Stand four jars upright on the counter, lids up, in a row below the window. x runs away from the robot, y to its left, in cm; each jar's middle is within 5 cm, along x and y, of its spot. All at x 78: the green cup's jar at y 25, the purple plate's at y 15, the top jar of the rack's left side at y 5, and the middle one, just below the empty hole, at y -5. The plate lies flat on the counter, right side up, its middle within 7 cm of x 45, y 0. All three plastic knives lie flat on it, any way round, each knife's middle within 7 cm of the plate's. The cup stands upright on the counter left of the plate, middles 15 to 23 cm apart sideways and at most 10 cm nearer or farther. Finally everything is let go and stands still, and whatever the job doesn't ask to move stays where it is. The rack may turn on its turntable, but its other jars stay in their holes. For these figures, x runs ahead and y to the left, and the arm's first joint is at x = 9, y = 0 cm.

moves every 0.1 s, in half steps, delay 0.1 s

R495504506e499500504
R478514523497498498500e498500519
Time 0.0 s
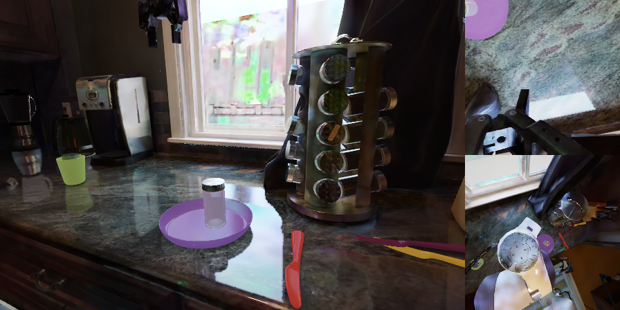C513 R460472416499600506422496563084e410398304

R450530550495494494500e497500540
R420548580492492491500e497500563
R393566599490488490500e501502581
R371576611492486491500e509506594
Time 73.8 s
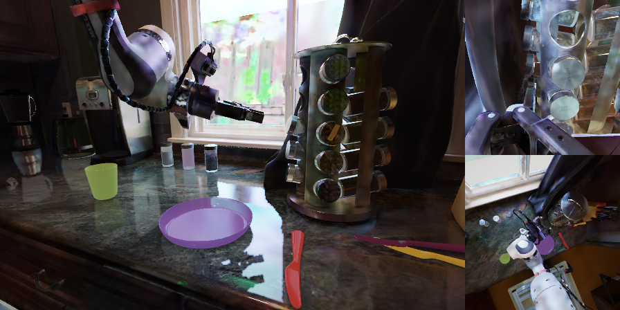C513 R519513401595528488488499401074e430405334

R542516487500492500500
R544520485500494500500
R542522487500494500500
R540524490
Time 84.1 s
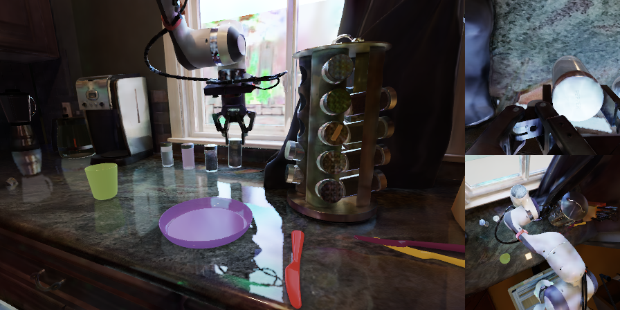C513 R502538450501600498404502528045e459427348

R504536521505506506490
R504536521505506504490
R506536519505504504490
R508534519505504504490
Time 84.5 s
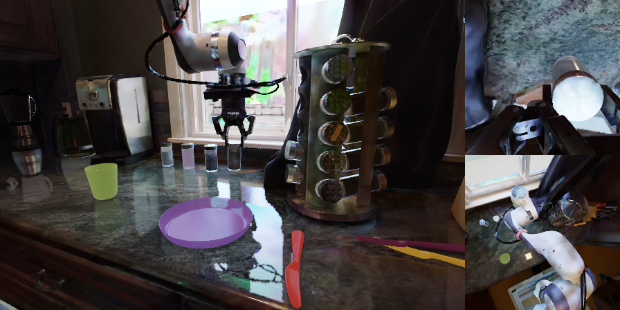C513 R501541450500600498404501528045e460428349

R510530517503504502490
R510526517
R511522516
R511520516
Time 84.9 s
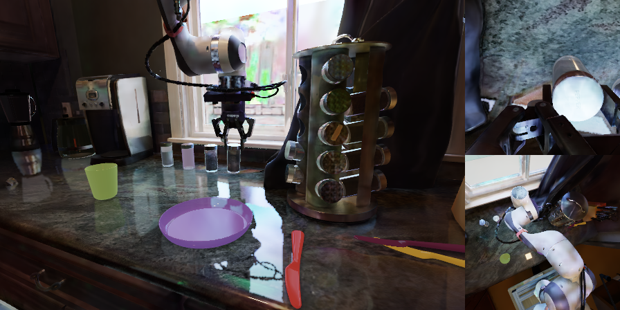C513 R501543451499600498404500528045e460429349

R512518517
R512518517
R511518516
R509514512
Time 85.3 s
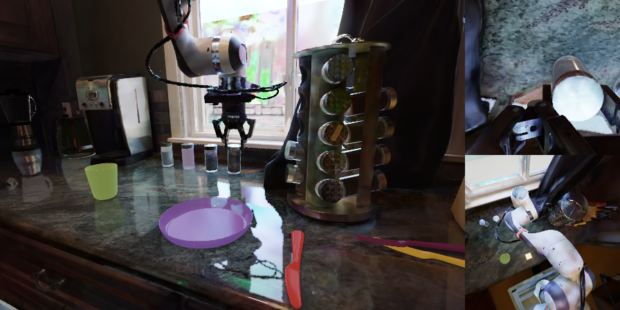C513 R501544451499600499404500529045e461430349

R504508508
R502500504
R499500502
hold
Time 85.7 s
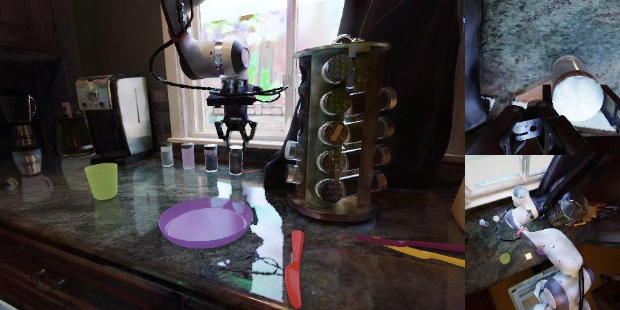C513 R503545453499600500405499530045e462432350

R497500498
R497500498
R498500496
R498500496
R498500496
R498500496
R498500496
R498500496500500500519
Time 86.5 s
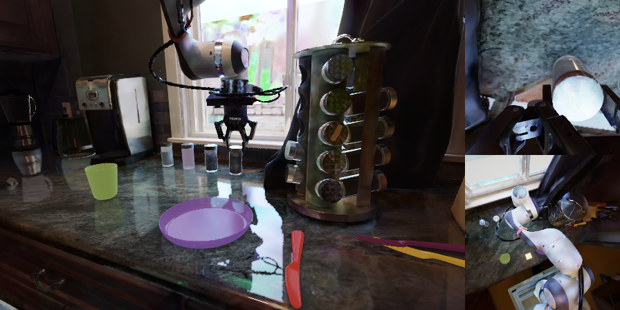C513 R502545453499600500405499530045e462432350

R498500496500500500519
R498498496500500500519
R498498496500500500512
R498480496
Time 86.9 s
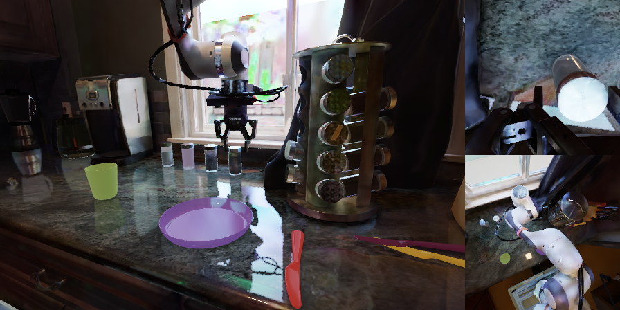C513 R502545453499600500405499530062e462432350

R498462496
R498440493
R494422491
R479424472498506499500
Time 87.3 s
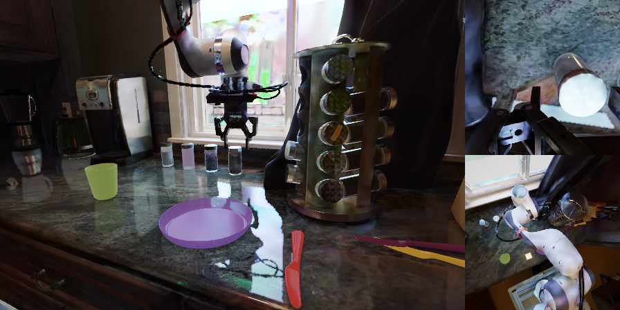C513 R503542453500600500405500530064e461430350

R468432453495510496500
R453460427492516494500
R441482408492518491500
R443496407492518491500
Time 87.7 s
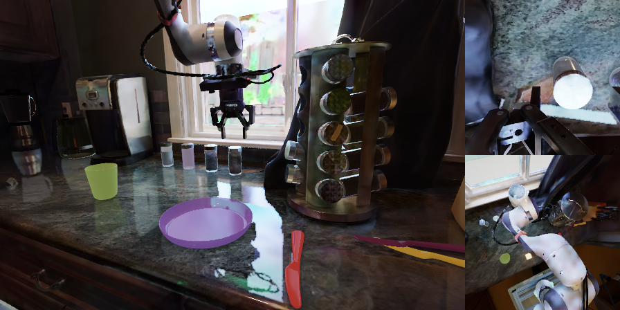C513 R500534449504600497406504534064e456424347

R445502404494518488500
R449504402494520485500
R451504398493520482500
R466500422495514486500
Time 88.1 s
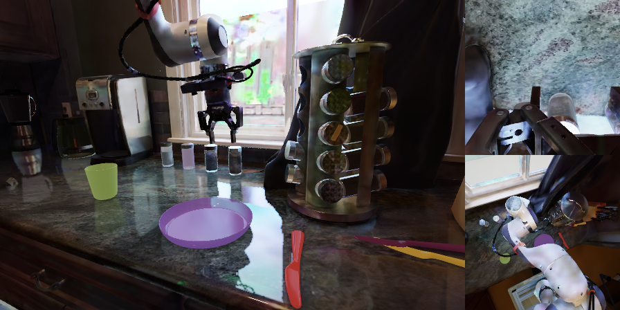C513 R491536437507599491410510543064e449417342

R465498424496514485500
R463500422495514484500
R456504412493516482500
R465500434496512485500
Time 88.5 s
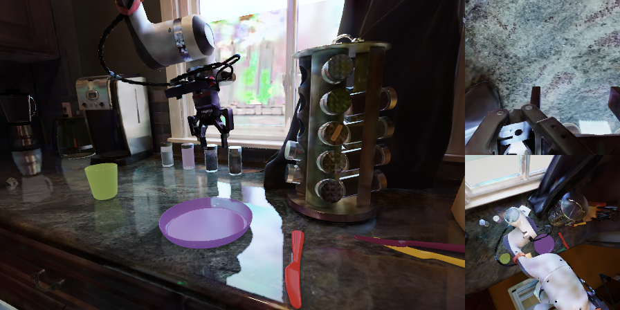C513 R486537427512598486415518550064e443411339

R463500432496512485500
R463500427496514485500
R455504416495516484500
R465500436498510486500
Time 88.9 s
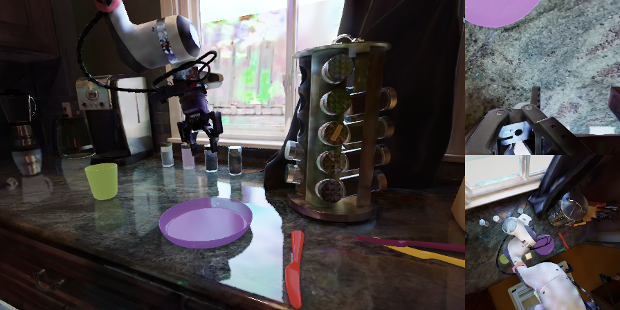C513 R480539417517597481421525556064e437408336

R465500434496510485500
R461502428495514484500
R459504424495514484500
R465502436495510486500
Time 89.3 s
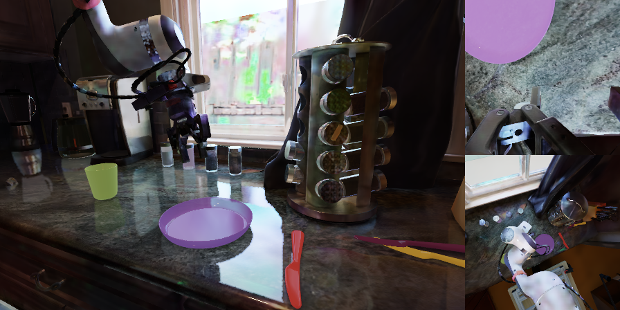C513 R474541407521595476427531561064e432405333

R471498443497510488500
R476496449498508489500
R478498453498508489500
R478498459497506490500
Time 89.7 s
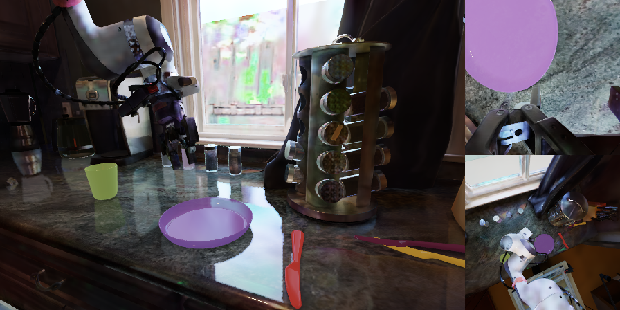C513 R469542399524593472433537564064e427403331

R481498466499504492500
R483496472498502493500
R486496475498502493500
R487496478498502493500
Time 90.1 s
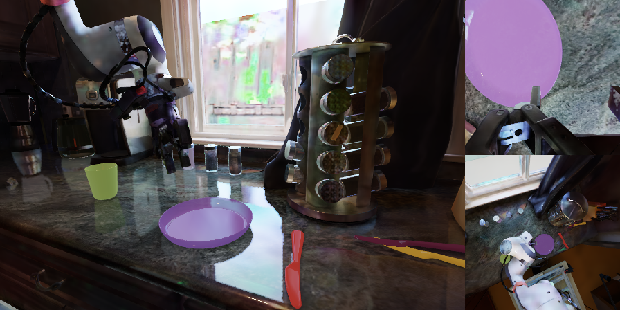C513 R467542395526592470436539566064e424402329

R487496478498502493500
R485496476498502493500
R489494482
R491494486
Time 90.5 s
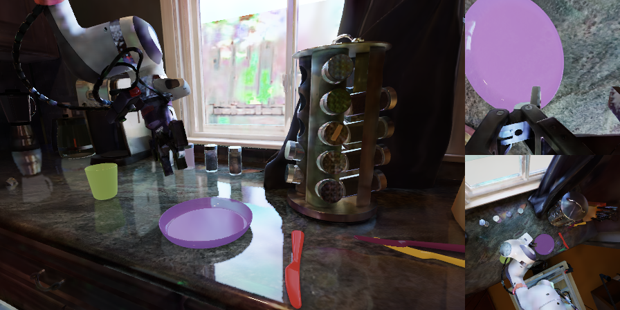C513 R465543393526591469438541567064e423402329

R494492491
R496492492
R496494492
R496494492
R498494493
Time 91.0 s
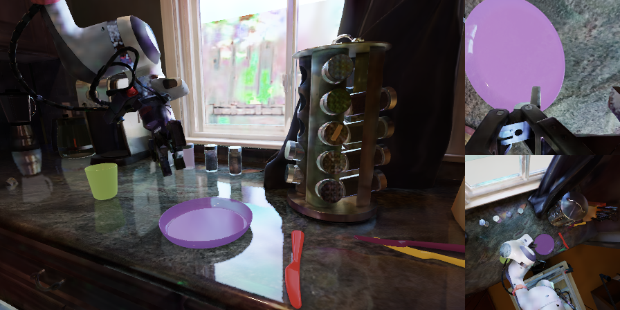C513 R465543392527591469439541568064e422402328

R499494494
R502496497
hold
hold
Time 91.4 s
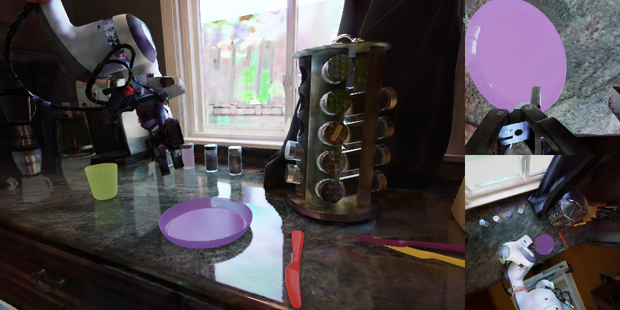C513 R464542391529591469439542567064e421401327

hold
hold
hold
hold
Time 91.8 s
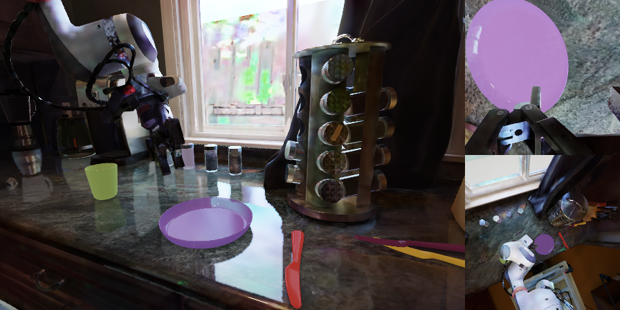C513 R465542391529590469439543567064e421401327

R498502503
R498502503
R499502502
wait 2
R502516497500500503460
R505528494500500503460
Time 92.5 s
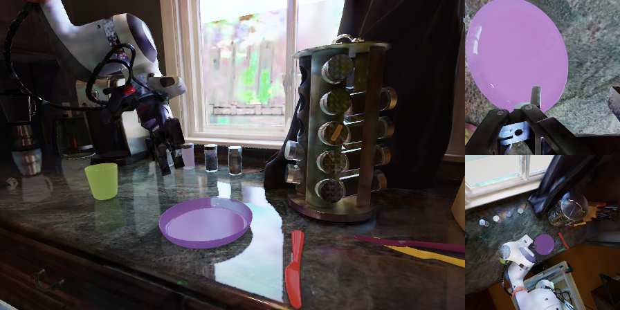C513 R465542391529590469439543567063e421401327

R508540489500498503460
R510550490502500501469
R510556490503500502478
R509556492503502502486
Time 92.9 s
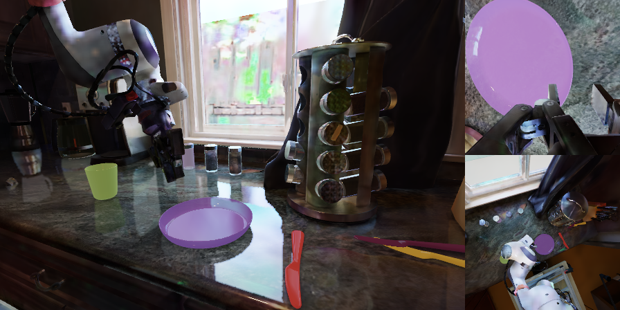C513 R466546389529590468438544565030e424402329

R509554492503502502495
R509550494
R507542498
R505536496
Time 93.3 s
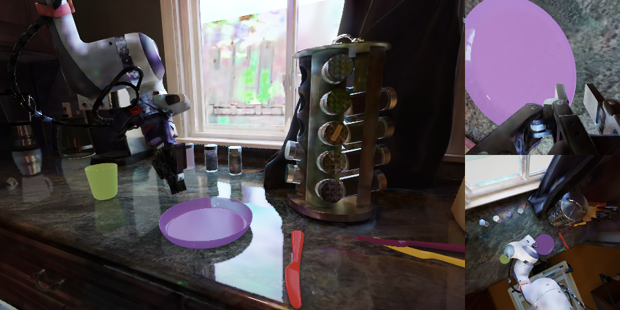C513 R468552386529590467438544565020e429404332

R506532499
R506528499
R504526501
R504526501
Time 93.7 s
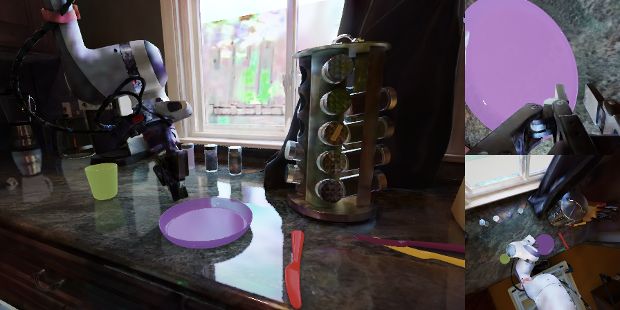C513 R469555385529590467438544565020e432405333

R504526501
R503522502
R502518504
R501514506
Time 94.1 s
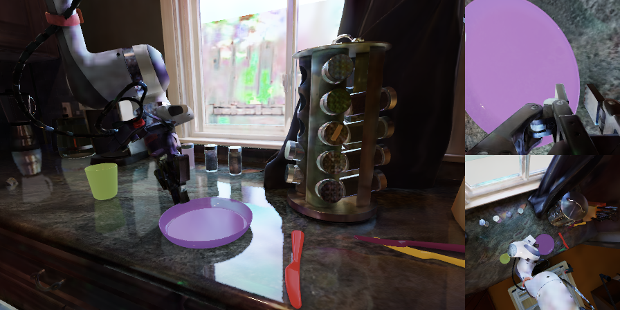C513 R469558385529590467438544565020e434406334

R501510506
R501508506
R500506503
R500502503
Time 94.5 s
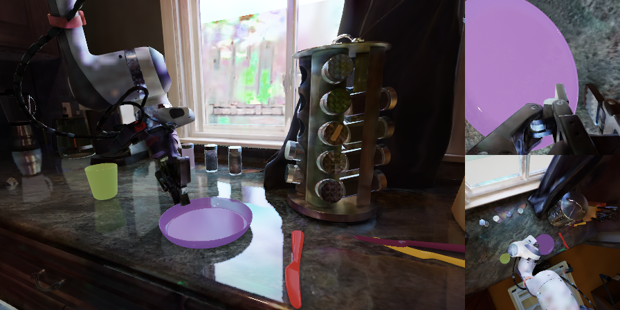C513 R470559385528591468438542566021e435406334

hold
hold
R498498503
hold
hold
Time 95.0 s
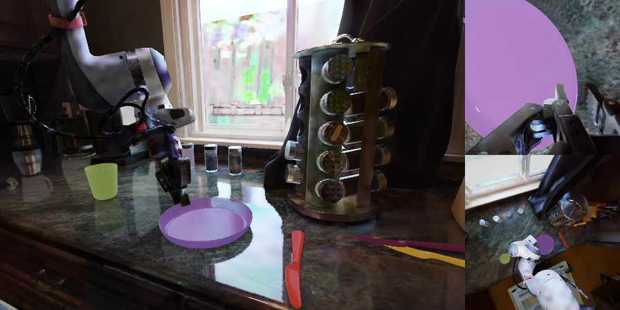C513 R469559385528591469438542567021e435407335

hold
R501498498500500500480
R501498498500500500480
R501498498500500500483
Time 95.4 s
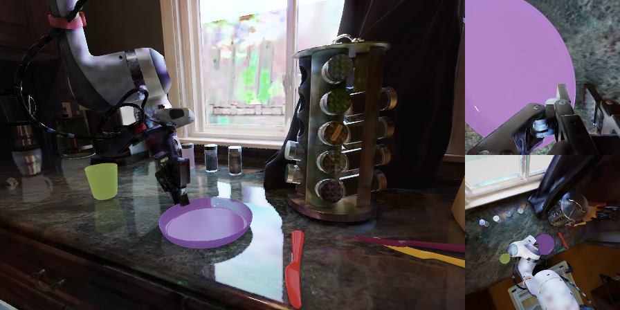C513 R469559385528591469438542567013e435407335

R501498498500500500492
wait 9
R495480504
R491462508
R474448525500504500497
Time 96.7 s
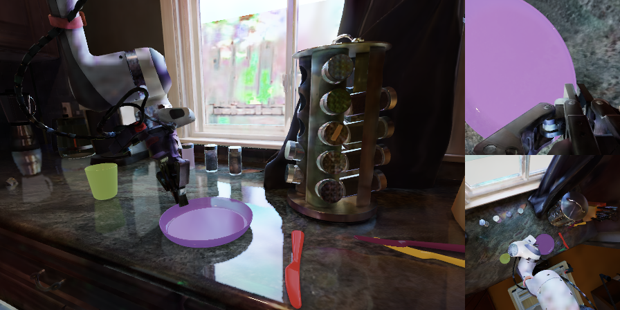C513 R469559386528591469439542567003e434406334

R456440542498506499497
R457448538
R446466545496506499497
R440482550496510499497
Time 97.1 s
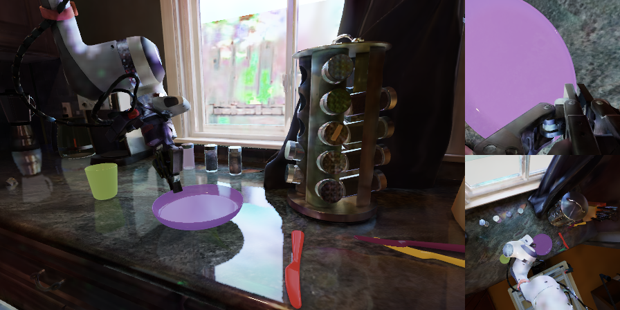C513 R465552391528591470440541569003e430405333

R445494544496512502497
R438502553496514502497
R431508558495518504497
R445510546495514504497
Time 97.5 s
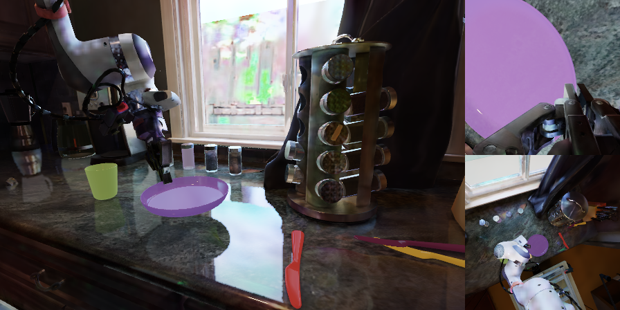C513 R458550398527591469444542571003e429405335

R444512548495514504497
R446512545495514504497
R455510536495514504497
R458518533495512504497
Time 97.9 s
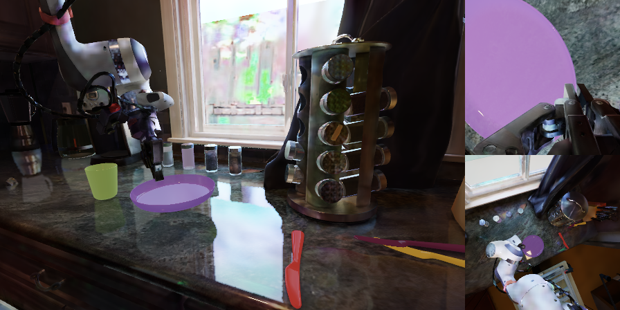C513 R451550405526591467447541574003e431408340

R461524528495512504497
R465526524495510504497
R472528517496508502497
R480528513496506502497
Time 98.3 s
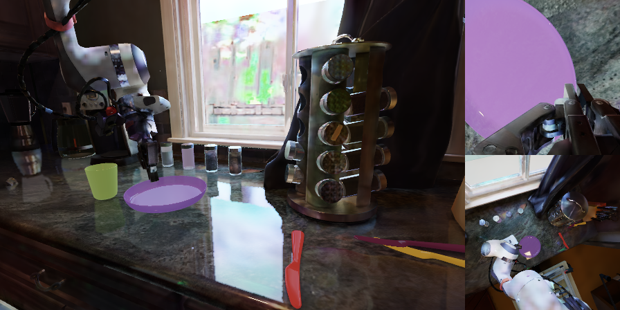C513 R447553409524591466449541576003e433410344

R487526508494504501497
R492526507
R495526506
R498526506
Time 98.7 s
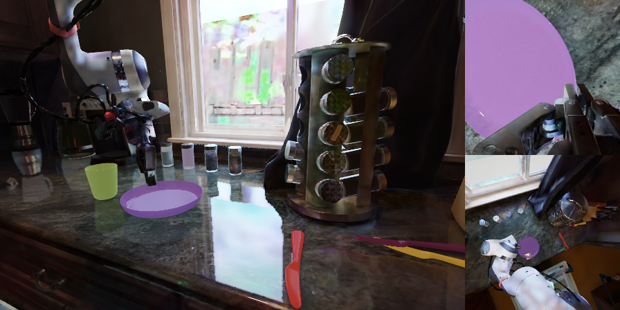C513 R445556410522591465450541576003e435412346

R499522504
R499516504
R499512504
R498508506
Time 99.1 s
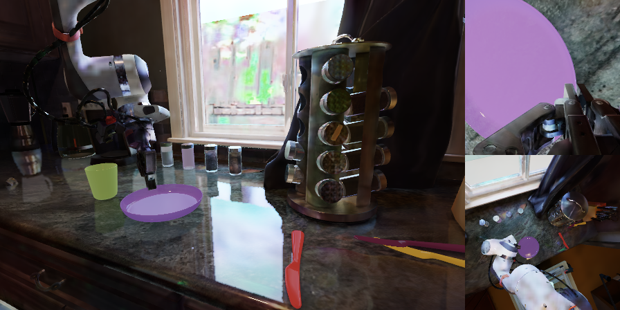C513 R445558410522591465450541576003e436414348

R498506506
R499506504
R499504502
hold
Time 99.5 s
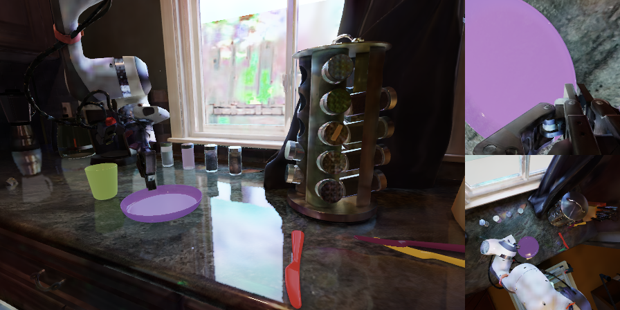C513 R444558410522591464450542576003e436414349

hold
hold
hold
hold
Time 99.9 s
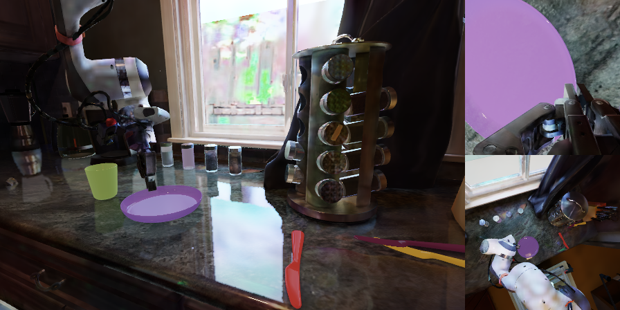C513 R444559410522590464451543576003e437415350

hold
R501498498501500498514
R501498498501500498512
R501496498502500501511
R500496497
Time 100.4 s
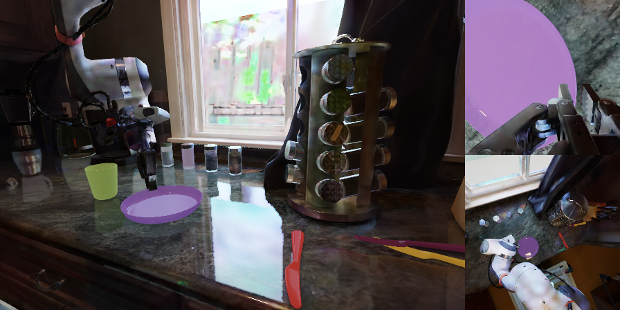C513 R444559410523590464451543576015e437415350

R496480505
R492464511
R493444512503502500500
R494430511
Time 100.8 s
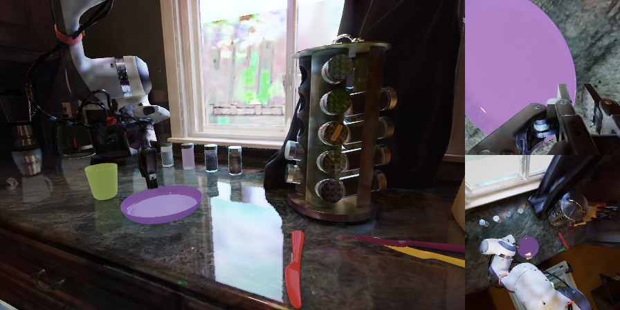C513 R445557412523591464452542577016e436414349

R518438486506506499500
R542454464508510499500
R544472455508510499500
R553486442510512500500
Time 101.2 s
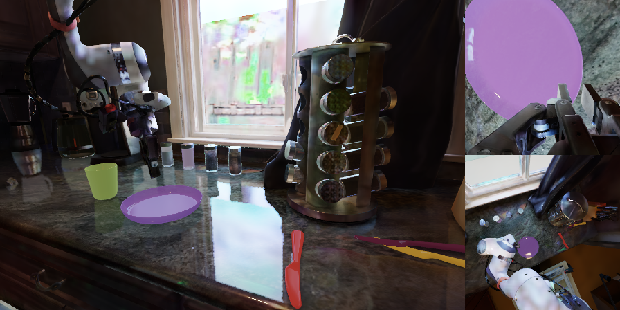C513 R448549412525591466456542579016e433411344

R557494438513512500500
R563496433516512499500
R569496429517514498500
R571494426515514496500
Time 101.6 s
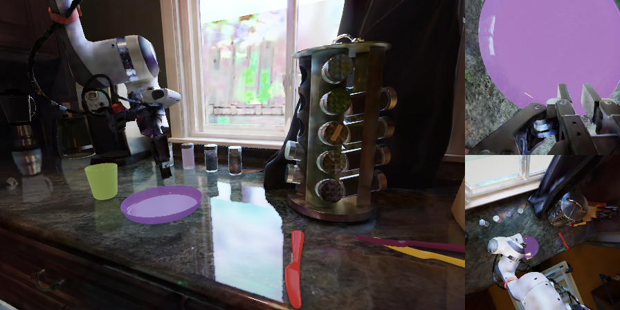C513 R458549405525592469463539584016e431407338

R573494427516512495500
R551494446512506497500
R551494446514506495500
R556494445514508495500
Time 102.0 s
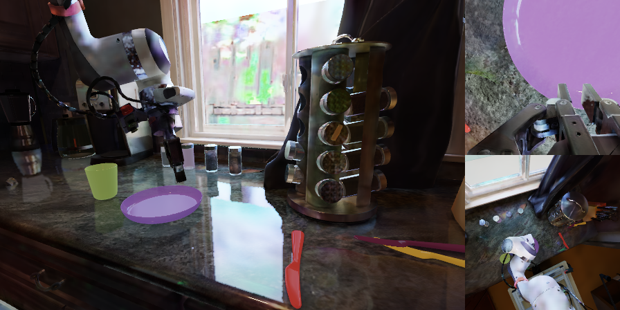C513 R468548396524593472471535589016e429404332

R567496438515510494500
R553496450512506494500
R552498447514508495500
R555498446514508495500
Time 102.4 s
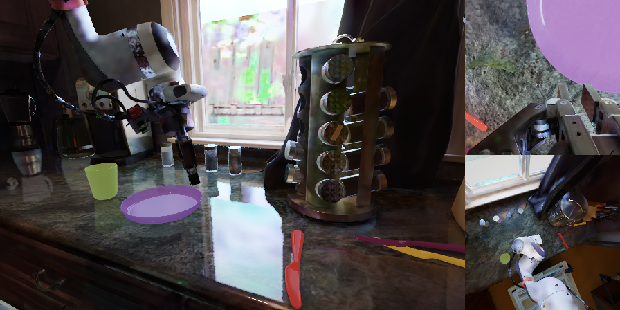C513 R477548389526593475477531592016e428403328

R566496439515512494500
R550496450512508494500
R550498450512510494500
R551498448515510494500
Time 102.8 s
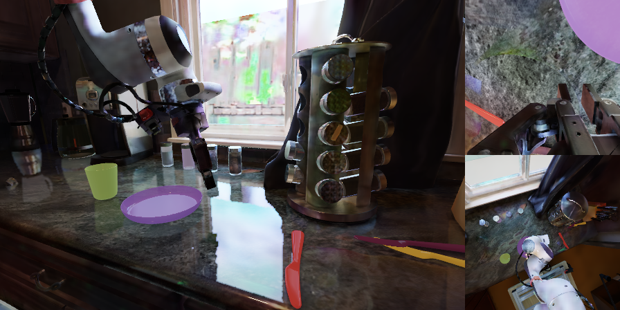C513 R487548382527594479483527595016e428402325

R562498441516512492500
R546498452514510495500
R548498449514510495500
R550498450515510494500
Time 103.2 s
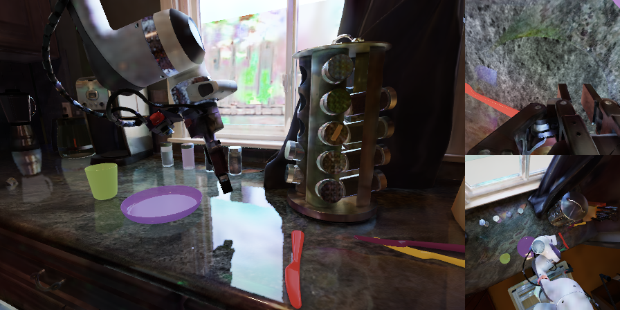C513 R496547375529594482489522597016e429402323

R562498441516512492500
R545498454512510494500
R546500452514510495500
R549500454515512494500
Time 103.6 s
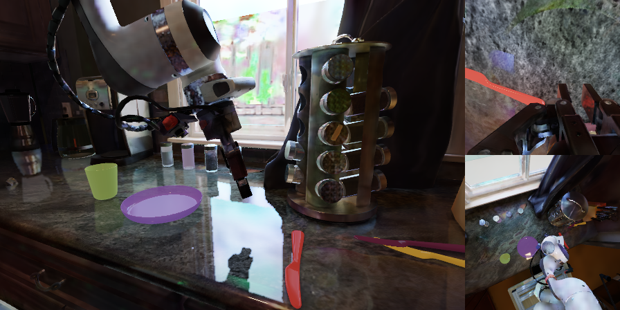C513 R505547367531594485495517598016e431402320

R558502446516514495500
R542504457512510497500
R547506458514510498500
R551508458515510496500
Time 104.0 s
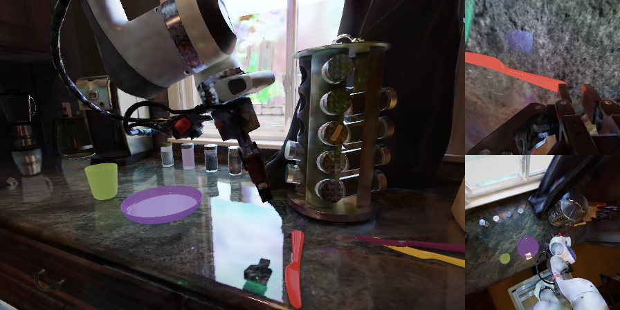C513 R514546360534593488502512599016e433402318

R563510453516512495500
R552512464512510497500
R556512465515510496500
R562512467515512496500
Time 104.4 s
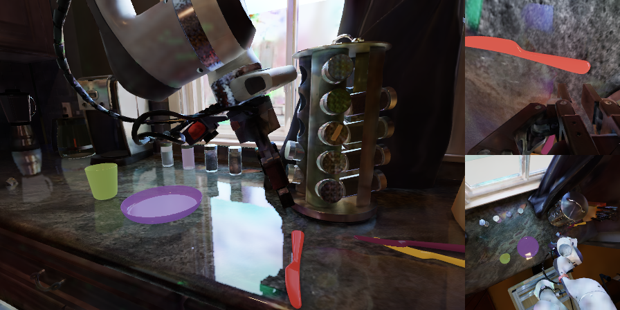C513 R522545352536593490509507599016e435402316

R573512460516514495500
R556512469514510498500
R562514471515510496500
R569514472516510495500
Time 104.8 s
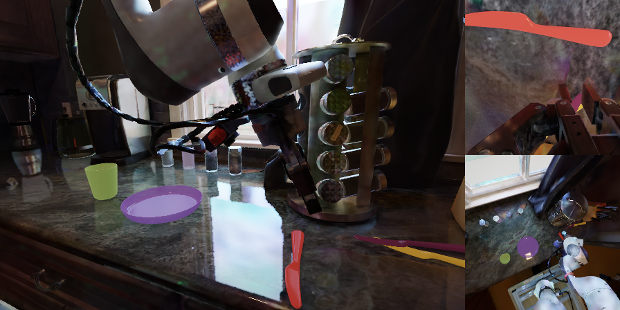C513 R531545346538592493516501599016e440403315

R581512466518512493500
R564512475515508496500
R567514478511504498500
R574514481507500500500
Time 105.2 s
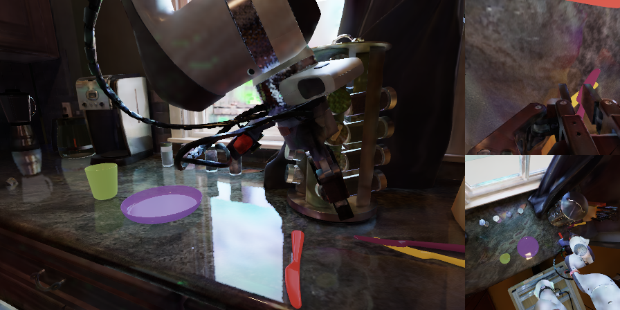C513 R541545340541591495521495598016e445406313

R587512478507500500500
R570512487506498502500
R572514491506496502500
R579514495506496502500
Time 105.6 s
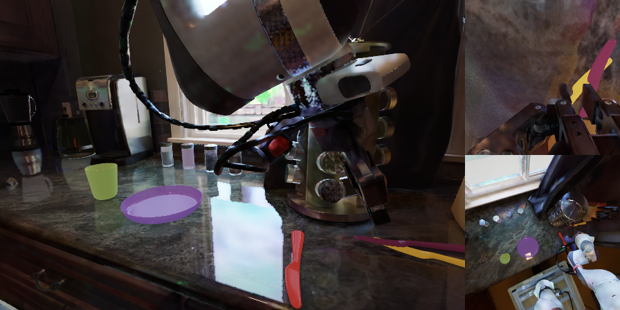C513 R551544336541591495523495597016e451408313

R586512492506496502500
R573512493
R565514494
R556514495
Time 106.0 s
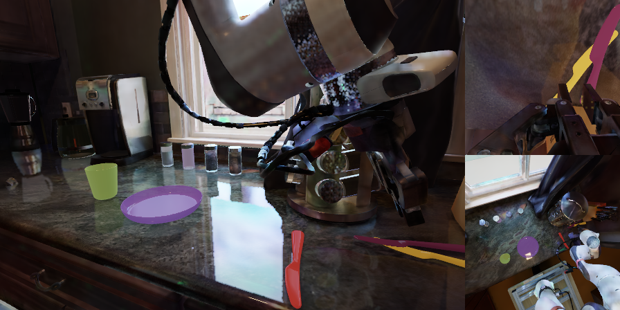C513 R562544334542591497522493597016e456411311

R552512497
R548510496
R540510497
R532510497
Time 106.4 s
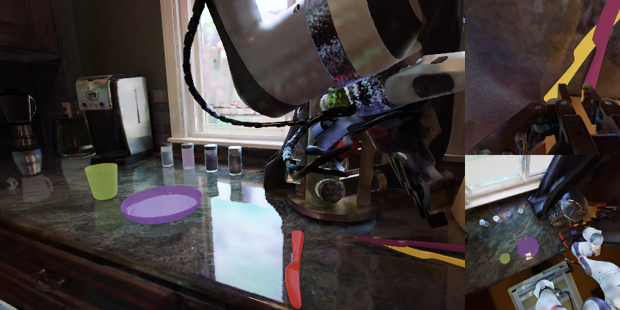C513 R568544333541591497522493597016e460414310

R530510497
R527510498
R527510498
R525510496
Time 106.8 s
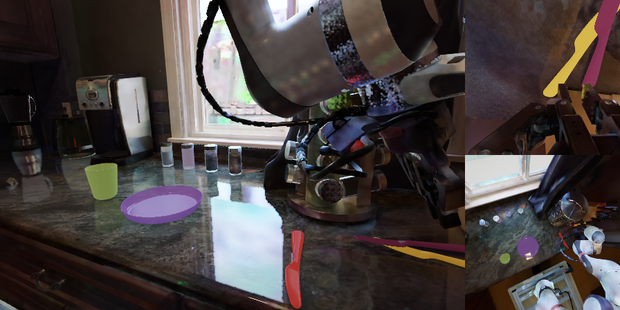C513 R572545333541591497522493597016e462415309

R520510497
R514508498
R508508499
R506508499
